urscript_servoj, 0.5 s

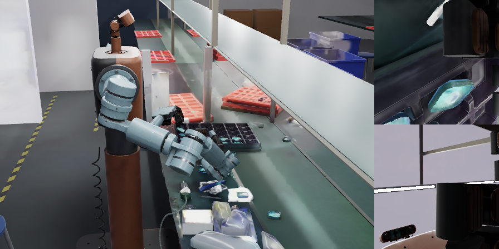R joints 161 -65 -34 63 -153 -58 -145, 357 -104 204, 2 21 98, 46 -87 18, 57, tips -73 -69 112, -85 -134 118, -64 -151 116, -14 -82 62, 5 -92 54. L joints -65 -107 -66 79 -57 96 -131, 300 351 76, 43 1 -90, 9 99 5, 50, tips -72 74 108, -80 135 114, -57 145 113, -12 83 61, 8 92 54. Camera 40 -1768 853, 13 93 -34, 99 -14 0
servoj([2.8177, -1.1291, -0.5935, 1.0974, -2.6768, -1.0197, -2.5383]) # right
rq_move(155) # right
set_thumb([-0.073, -0.069, 0.112]) # right
set_index([-0.085, -0.134, 0.118]) # right
set_middle([-0.064, -0.151, 0.116]) # right
set_ring([-0.014, -0.082, 0.062]) # right
set_little([0.005, -0.092, 0.054]) # right
servoj([-1.1338, -1.8724, -1.1572, 1.3736, -0.9877, 1.6767, -2.2922]) # left
rq_move(168) # left
set_thumb([-0.072, 0.074, 0.108]) # left
set_index([-0.080, 0.135, 0.114]) # left
set_middle([-0.057, 0.145, 0.113]) # left
set_ring([-0.012, 0.083, 0.061]) # left
set_little([0.008, 0.092, 0.054]) # left

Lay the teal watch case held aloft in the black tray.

servoj([2.8146, -1.1335, -0.5945, 1.0918, -2.6762, -1.0188, -2.5380]) # right
rq_move(149) # right
set_index([-0.084, -0.133, 0.118]) # right
set_middle([-0.064, -0.150, 0.116]) # right
set_ring([-0.014, -0.081, 0.062]) # right
servoj([-1.1038, -1.8869, -1.1028, 1.5396, -0.9533, 1.6317, -2.1437]) # left
rq_move(151) # left
set_thumb([-0.072, 0.073, 0.108]) # left
set_index([-0.082, 0.140, 0.115]) # left
set_middle([-0.059, 0.150, 0.113]) # left
